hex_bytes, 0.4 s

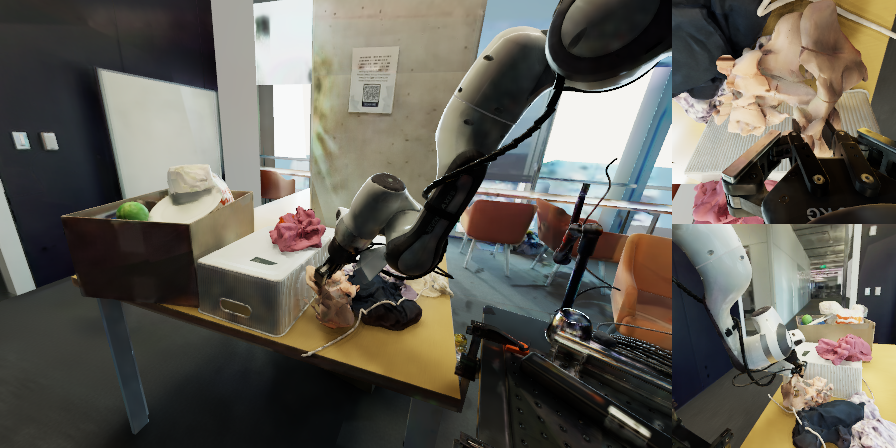R -18 374 648, -37 87 33, -56 8 -83, 33. Camera 503, 1 31 95, 100 -5 0

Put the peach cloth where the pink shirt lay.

7FC7FB8007FF8047F7612
